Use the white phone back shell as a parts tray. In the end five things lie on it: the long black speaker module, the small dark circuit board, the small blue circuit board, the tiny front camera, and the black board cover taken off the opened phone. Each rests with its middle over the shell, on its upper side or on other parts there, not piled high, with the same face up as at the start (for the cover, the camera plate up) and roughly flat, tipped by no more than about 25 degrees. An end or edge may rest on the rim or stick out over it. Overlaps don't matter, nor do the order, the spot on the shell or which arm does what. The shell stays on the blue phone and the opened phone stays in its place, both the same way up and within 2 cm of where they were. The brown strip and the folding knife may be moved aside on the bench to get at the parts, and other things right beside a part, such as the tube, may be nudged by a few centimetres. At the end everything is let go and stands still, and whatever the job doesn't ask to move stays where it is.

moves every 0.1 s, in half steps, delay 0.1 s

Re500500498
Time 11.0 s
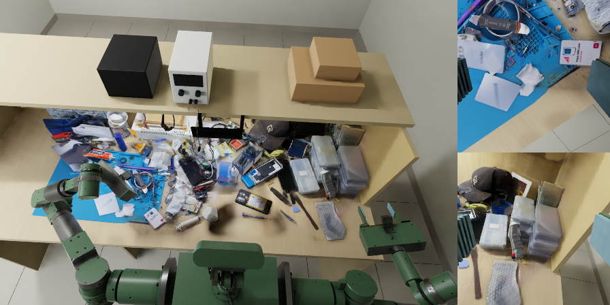C556 R625713336505534594597475504086e691731259 L406747370505596526571515431086e339730351

R504498501500502500500e500496492 L503496503
R505500503498502501500e500490485 L505498503
R506506508493504502500e499486479 L503498503
R508504508493504502500e498478475
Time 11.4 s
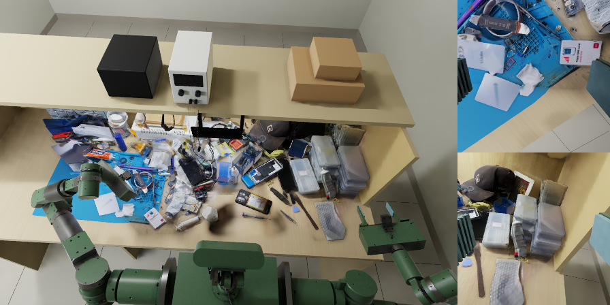C556 R625713336504536593597477505086e691730258 L406747370505596526571515431086e339730351

R507510512491504502500e497476470
R507506514493504502500e496466468
R506512518489504503500e496458468
R505510520487506501500e495446472
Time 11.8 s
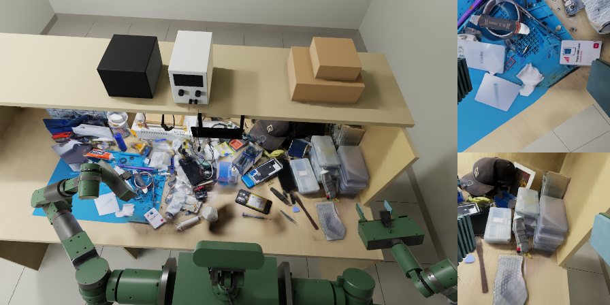C556 R625715339504543590598480505086e690724252 L406747370505596526571515431086e339730351

R504518526485504500500e493438478
R502522532484502500500e492438483
R502520533486502499500e491430494
R497526536484500498500e491426502
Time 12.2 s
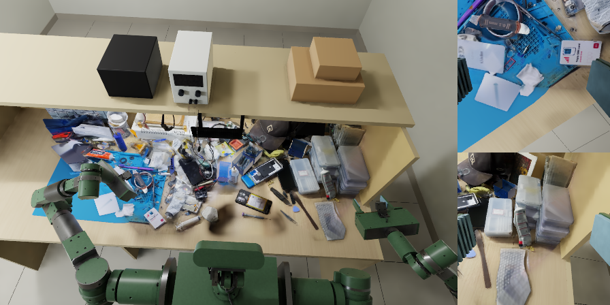C556 R625719345505552585598482505086e689712248 L406747370505596526571515431086e339730351

R492532541482498498500e490420516
R487538544483498496500e488420530
R482544547483496496500e487424542
R478552548482492498500e487430550
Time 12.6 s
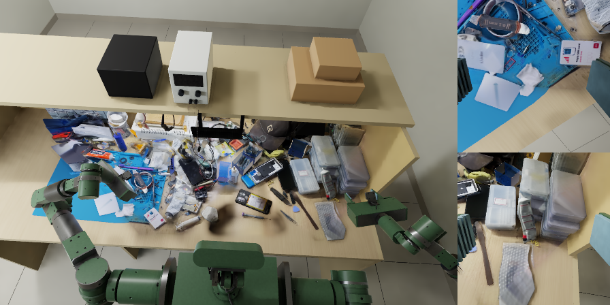C556 R622726354504563578598482510086e687696253 L406747370505596526571515431086e339730351

R472560545482490498500e487438561
R466566543482490498500e486446573
R463574540482488499500e485454583
R458580535482486499500e485466585
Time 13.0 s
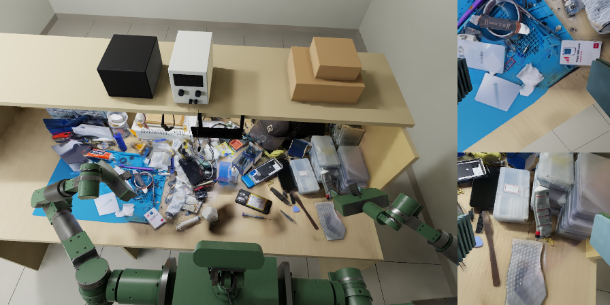C556 R616738363499572570597484518086e684684264 L406747370505596526571515431086e339730351

R453582529483488502500e483476591
R453580521483488502500e484486589
R453580515483486502500e485496585
R452578509484486504500e484504579
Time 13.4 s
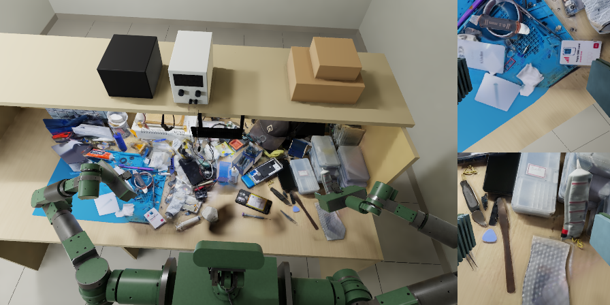C556 R605757370490581558595490530086e681679285 L406747370505596526571515431086e339730351

R455572505486488505500e486510571
R460562502489490503500e486514563
R466554497491492504500e489514553
R470542497493492502500e490512541
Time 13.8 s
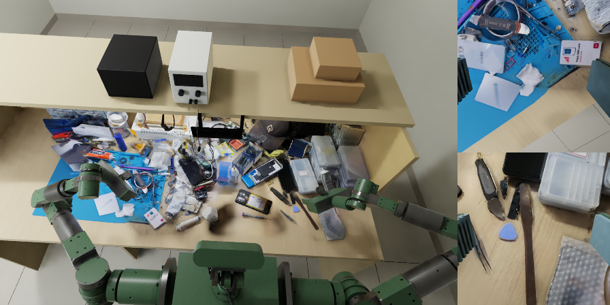C556 R595772371481585549592498538086e678682299 L406747370505596526571515431086e339730351

R480530497496494501500e492510531
R490516499e496506516
R498502501e497500505
hold
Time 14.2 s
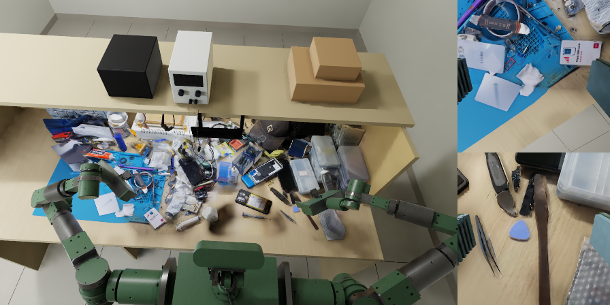C556 R591777370478587545591501541086e677684305 L406747370505596526571515431086e339730351

R501496502
R501498502
hold
hold
hold
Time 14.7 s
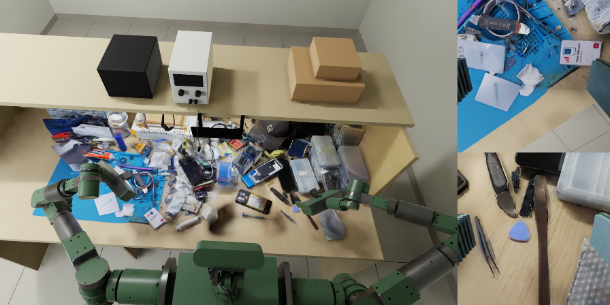C556 R591777370479587545591501541086e677684305 L406747370505596526571515431086e339730351

R509520496485500494460
R519540488472498489460
R522552487467498483463
R520560485463500482481
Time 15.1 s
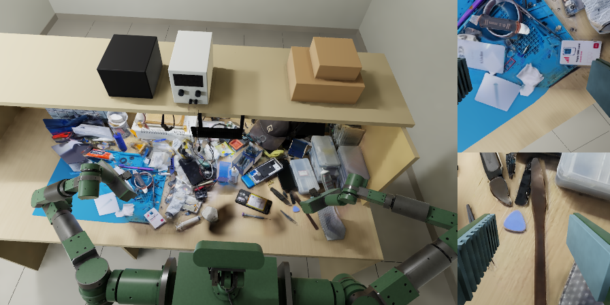C556 R593782370483593534591501542045e674683310 L406747370505596526571515431086e339730351

R514560487465498485492
R511558490469498486500
R505548495484500492500
R500540498
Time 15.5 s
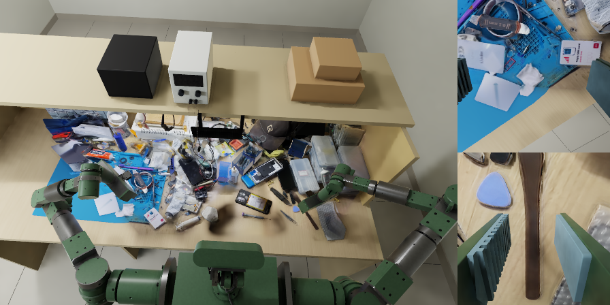C556 R596794368494599511590501543033e667684324 L406747370505596526571515431086e339730351

R500528498
R500518500
R500512500
R500508500
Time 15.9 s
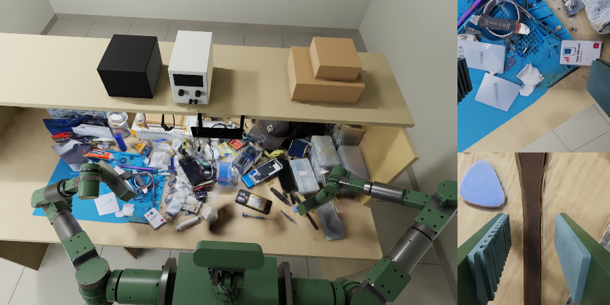C556 R596800367494599510590501543033e665687327 L406747370505596526571515431086e339730351

R500506500
R500504500
R500502500500500500475
R500502500500500500475
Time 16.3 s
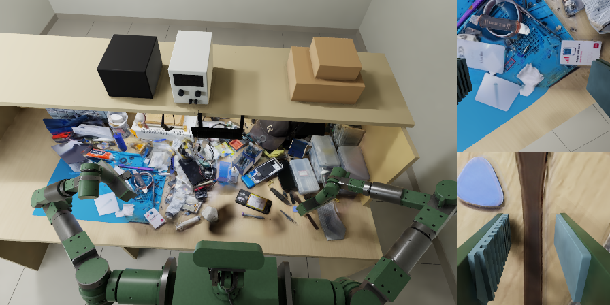C556 R596801367494599510590501543025e665687327 L406747370505596526571515431086e339730351

R500500500500500500490
hold
hold
hold
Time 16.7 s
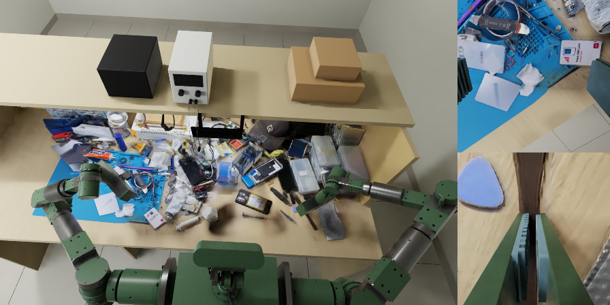C556 R596801367494599510590501543006e665687327 L406747370505596526571515431086e339730351

hold
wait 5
R500500500500500500527
R500502500500500500527
R500500500500500500513
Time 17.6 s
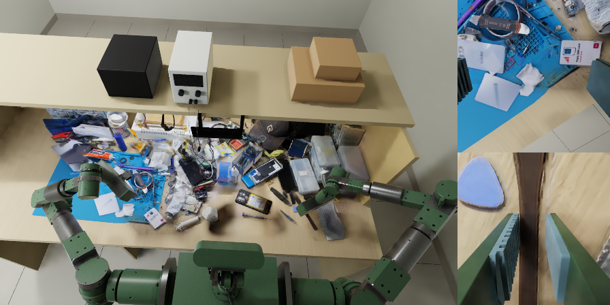C556 R596801367494599510590501543026e665687327 L406747370505596526571515431086e339730351

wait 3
R500502500
R500504500
R500504500
R500504500
R500502500500500500475
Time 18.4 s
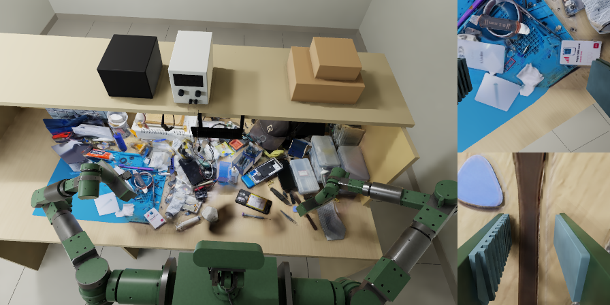C556 R596801367494599510590501543032e665687327 L406747370505596526571515431086e339730351

R502502500500500500475
R503502495498500500489
R501498496498500500494
R500500500500500500494
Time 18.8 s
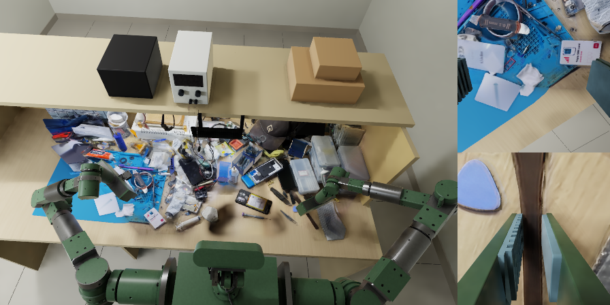C556 R596801367494599510591501542014e665688327 L406747370505596526571515431086e339730351

R500500500500500500494
hold
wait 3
R504490484500508500490
R507482471500516500490
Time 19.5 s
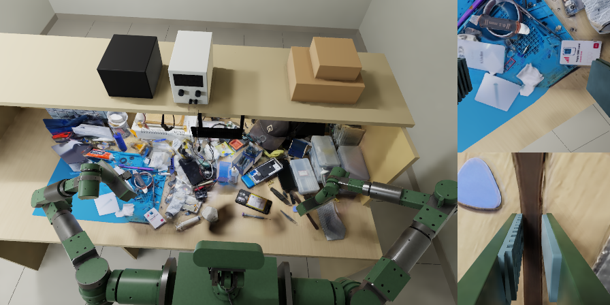C556 R596801366494599509591501541014e665687327 L406747370505596526571515431086e339730351

R510488459500526498490
R513496450500534498490
R509508463500522500490
R505516479500510500490
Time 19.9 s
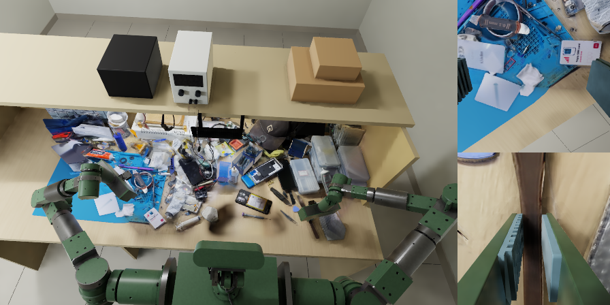C556 R598800357497599510597501523014e667685323 L406747370505596526571515431086e339730351

R502510490500506500514
R501504496500502500510
hold
hold
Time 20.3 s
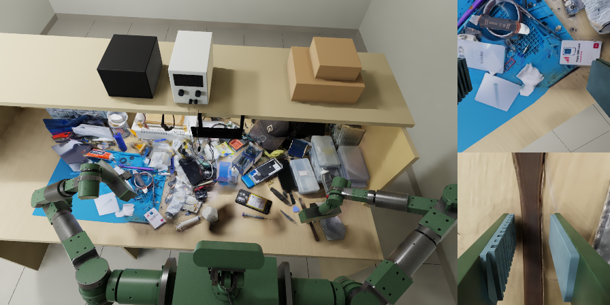C556 R599801356498599510598500519025e667685323 L406747370505596526571515431086e339730351

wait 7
R498474501
R497450503
R480436524503486503507
R461430540507470504507
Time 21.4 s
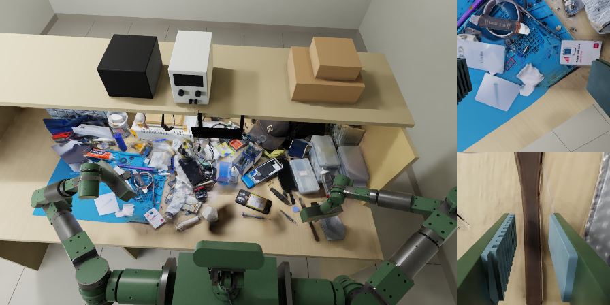C556 R599795355497600509598501521027e667682321 L406747370505596526571515431086e339730351

R439452561509466504500
R425476576509464504500
R418490578509462504500
R418498578509462506500
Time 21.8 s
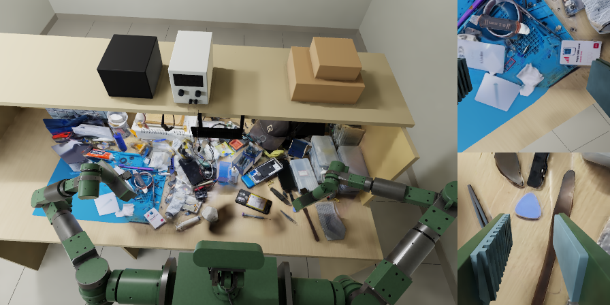C556 R586786370491598515589501546031e662680327 L406747370505596526571515431086e339730351

R427506570507466506500
R435510562507472504500
R445518548506478501500
R457526541504484501500
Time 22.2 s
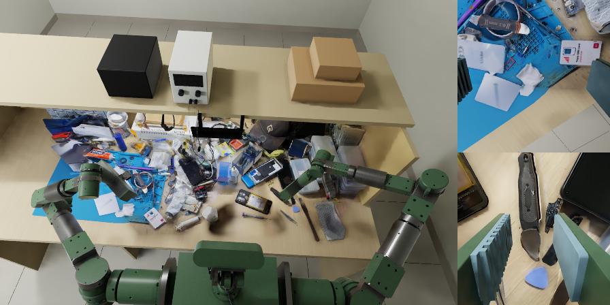C556 R572786384483597518577501564031e654684337 L406747370505596526571515431086e339730351

R476532523501492502500
R488534507
R495520503
R498506500
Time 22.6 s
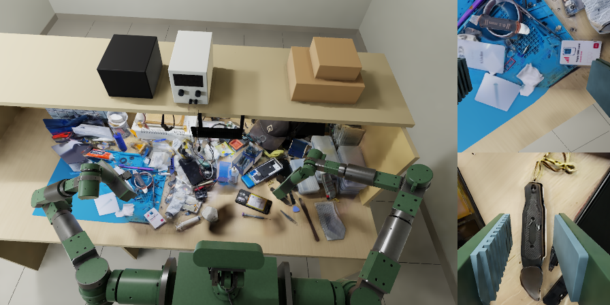C556 R565792389480596519571501570031e649689344 L406747370505596526571515431086e339730351

hold
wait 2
R497520505
R494540509
R495536503
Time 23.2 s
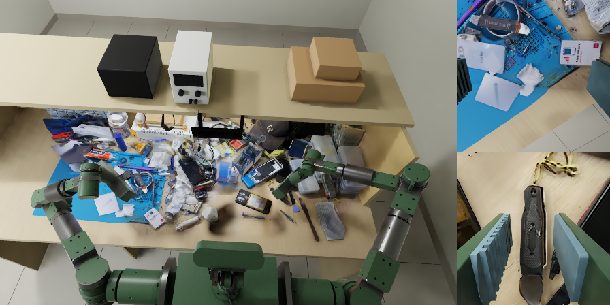C556 R564795390480596519571501570031e648691345 L406747370505596526571515431086e339730351

R498524500
R500514500
R500508500
R500506500
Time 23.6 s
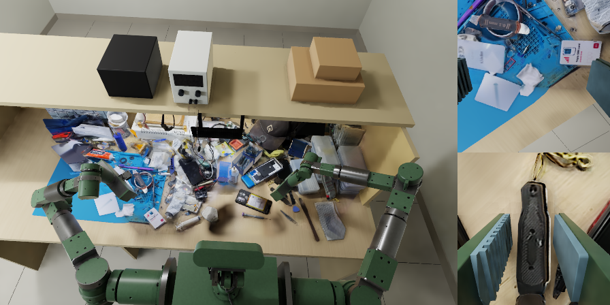C556 R564800391480596519571501570031e647693347 L406747370505596526571515431086e339730351

R500506498
R500502500500500500481
R500500500500500500481
R500500500500500500488
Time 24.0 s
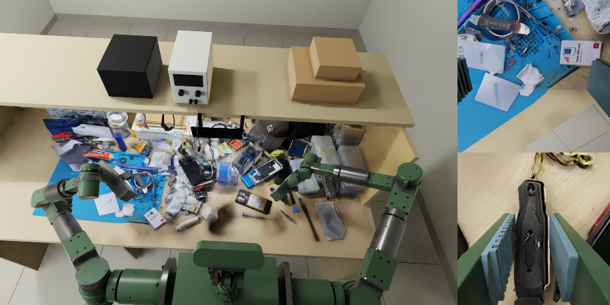C556 R564801391480596519571501570025e647694347 L406747370505596526571515431086e339730351

R500500500500500500489
R500500500498500500489
hold
hold
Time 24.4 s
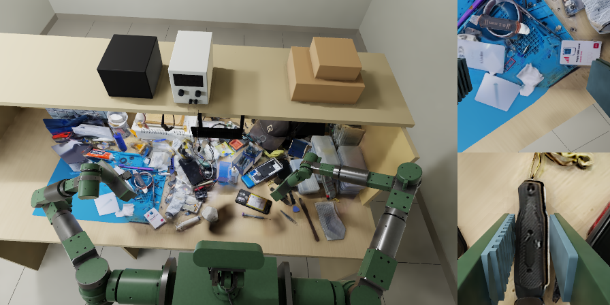C556 R564801391480596519572501570024e647694347 L406747370505596526571515431086e339730351

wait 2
R496494491500504500490
R494488482500506498490
R494496484500506498490
R496508491
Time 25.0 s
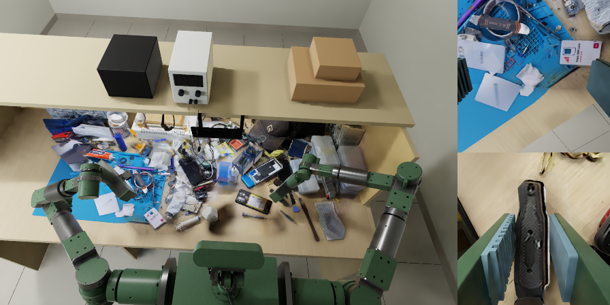C556 R563800388481596519574501567024e646693347 L406747370505596526571515431086e339730351

R498508493500502500514
R499502498500502500510
hold
hold
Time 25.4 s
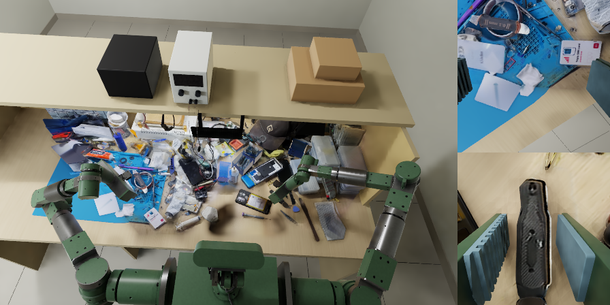C556 R563801387482596519575501566035e645692347 L406747370505596526571515431086e339730351

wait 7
R506474500498512500500
R513450499496524499500
R545454495494544499489
R572466491493562496489
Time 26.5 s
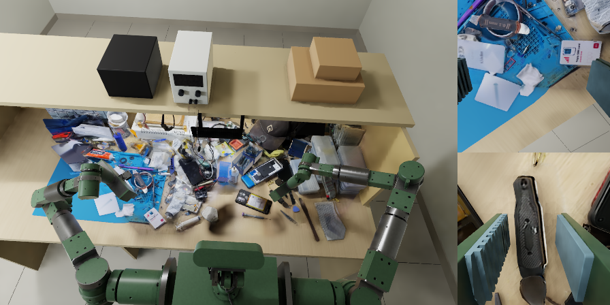C556 R565797387485597519581501559035e645689346 L406747370505596526571515431086e339730351

R574484492493560494500
R568498492495552497500
R549512494496530499500
R532520496498514500500
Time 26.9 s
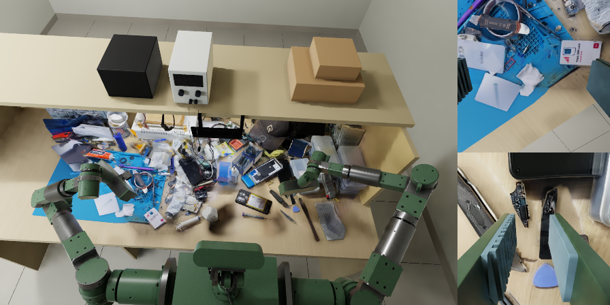C556 R580793385496598518599501516025e650683340 L406747370505596526571515431086e339730351

R515512498
R504504499
hold
hold
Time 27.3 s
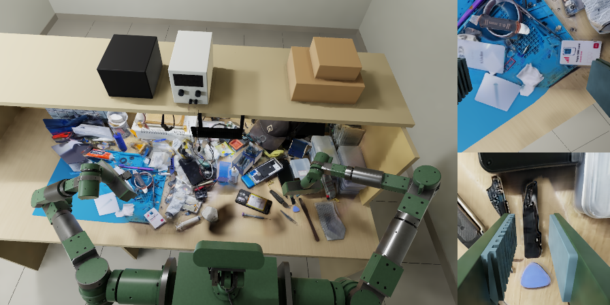C556 R583794385497598517599501512024e651684339 L406747370505596526571515431086e339730351

R500516498
R501530494
R501528496
R500522500
R499516498
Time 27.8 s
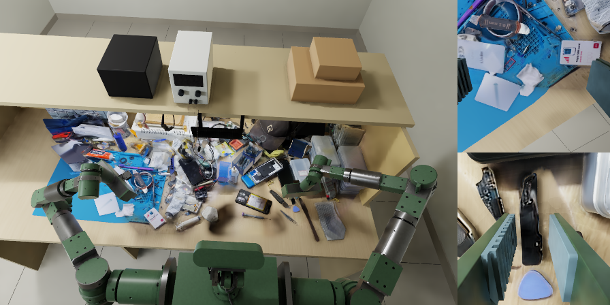C556 R583799384496598518599501512024e651686340 L406747370505596526571515431086e339730351

R499508498
R500506500
R500506500
R500502500500498500484
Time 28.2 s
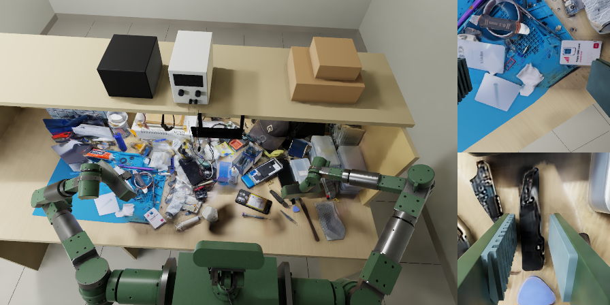C556 R583801384497598518599501512024e651687341 L406747370505596526571515431086e339730351

R500500500500498500484
R500500500500500500492
R502498500500500500492
R500498500500500500492
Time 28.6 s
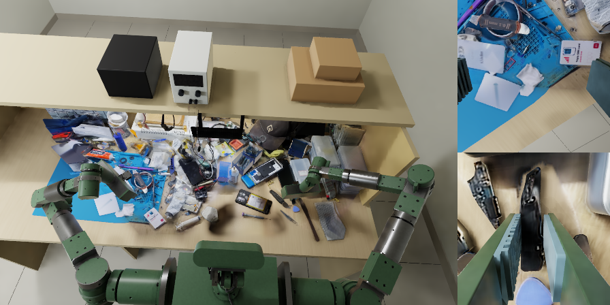C556 R583801384497598518599501512017e651687341 L406747370505596526571515431086e339730351

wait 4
R500474502
R497448505500502500490
R484436529507532496490
R477432552514560493490
R461452573517562492490
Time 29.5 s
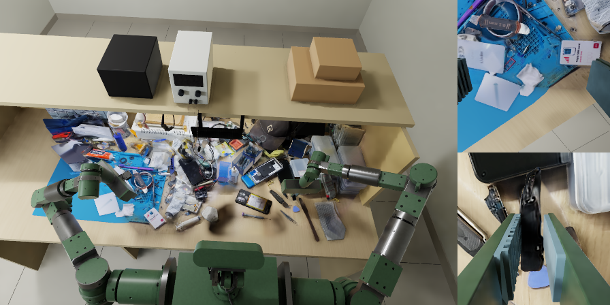C556 R582791387502598520600499493017e646681342 L406747370505596526571515431086e339730351

R456476584517562492490
R452492585515564491490
R451500587515564491490
R450502582515562491490
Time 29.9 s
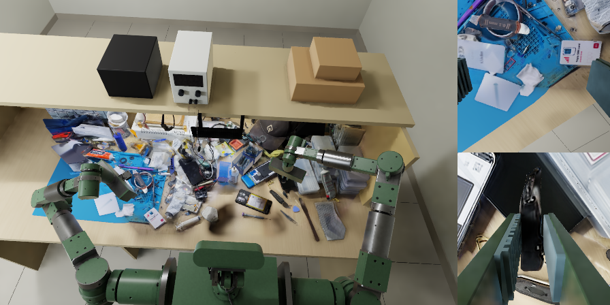C556 R573785406520594526584498445016e623677351 L406747370505596526571515431086e339730351

R453502581515562491490
R458506568510546494490
R463510557507534496490
R474516539503518497490
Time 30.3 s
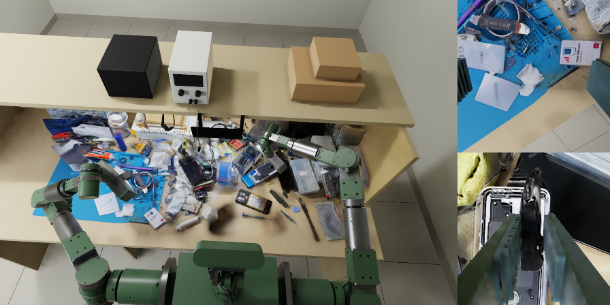C556 R564786423535591523555500416016e600685360 L406747370505596526571515431086e339730351

R481520526
R491512512
R498504501
hold
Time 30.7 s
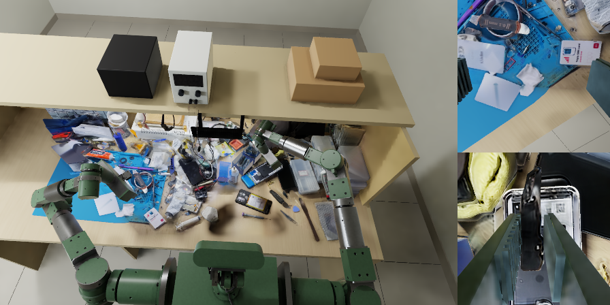C556 R561789428537590522550501413016e592690362 L406747370505596526571515431086e339730351

hold
R494506500
R486514499
R488518497
R494518499
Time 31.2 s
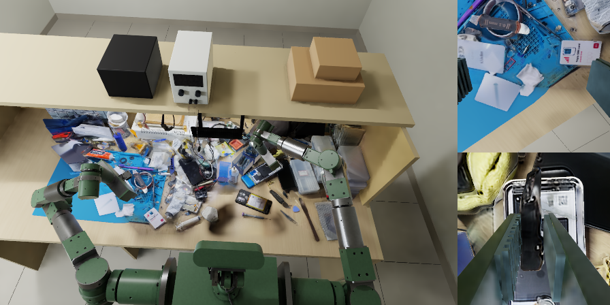C556 R560790427537590522550500414016e591692363 L406747370505596526571515431086e339730351

R498518500
R500520500
R500514500
R500508500
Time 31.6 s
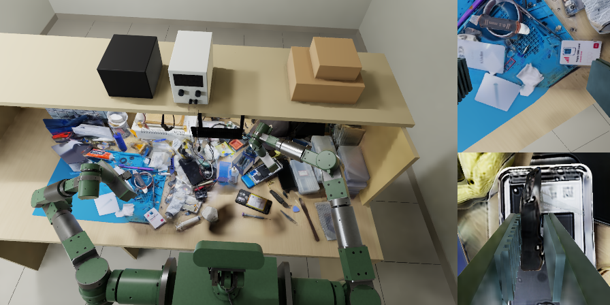C556 R559794427537590521550500414016e590694363 L406747370505596526571515431086e339730351

R500504500502500500514
R500502500502500500508
hold
hold
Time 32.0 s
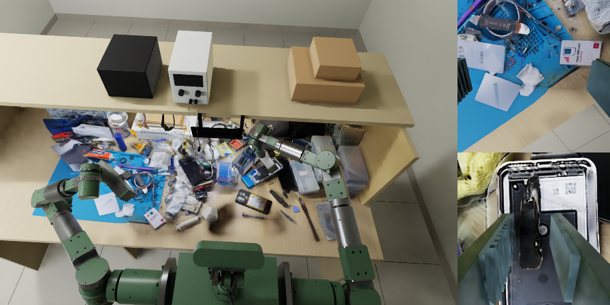C556 R559795427537590522551501414026e590694363 L406747370505596526571515431086e339730351

hold
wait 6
R504476491
R509454482
R525458451
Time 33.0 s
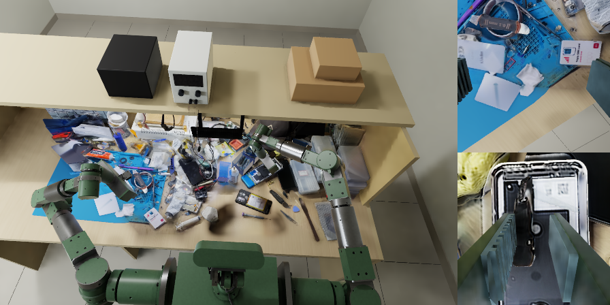C556 R560793425537590522551500414025e592692362 L406747370505596526571515431086e339730351

R537468421500498500500
R532482432491468504500
R522492452483440508500
R521498456482436508500
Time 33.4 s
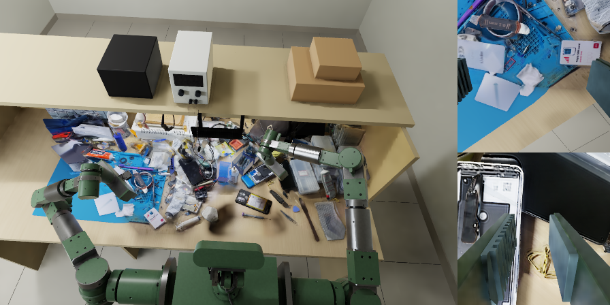C556 R565788411532592523565497424025e605681358 L406747370505596526571515431086e339730351

R522498454482436508500
R522500452482436508500
R520502453483436508500
R522506454483436510500
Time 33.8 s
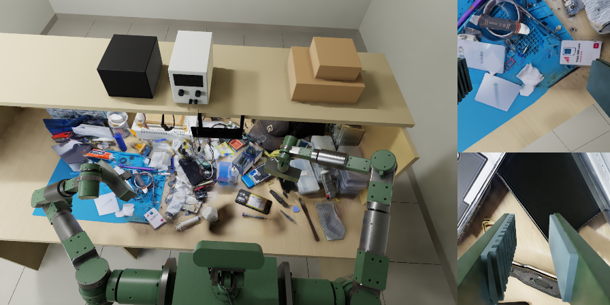C556 R570788402514597522594494466025e625680352 L406747370505596526571515431086e339730351

R522510454481436510500
R519520457482440508500
R519528459484446506500
R513534474493472504500
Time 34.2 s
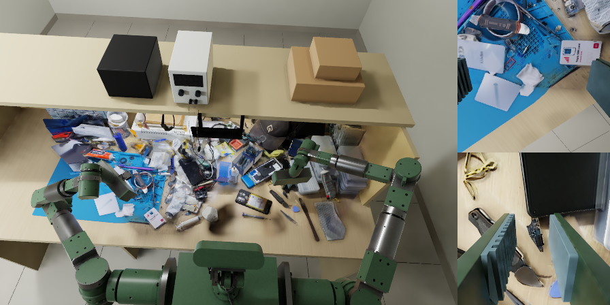C556 R574790392500599512599498516025e640684347 L406747370505596526571515431086e339730351

R505536489
R501522496
R500506498
hold
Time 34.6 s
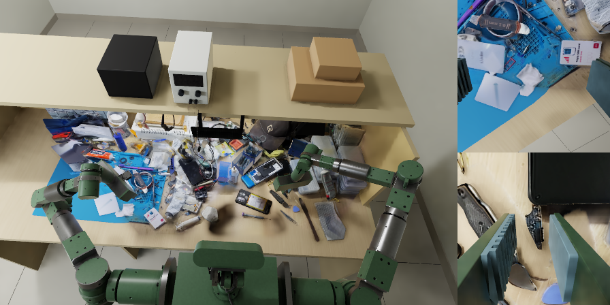C556 R574795390496599511597501523025e644689347 L406747370505596526571515431086e339730351

hold
R502514500
R504526501500496500500
R502526500
R500520500
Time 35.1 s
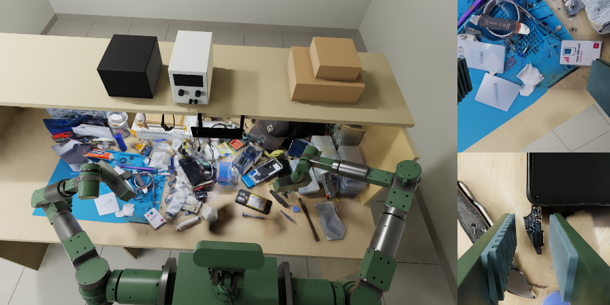C556 R574798390496599511597501524025e644690347 L406747370505596526571515431086e339730351

R500514500
R500508500
R500506500
R500506500
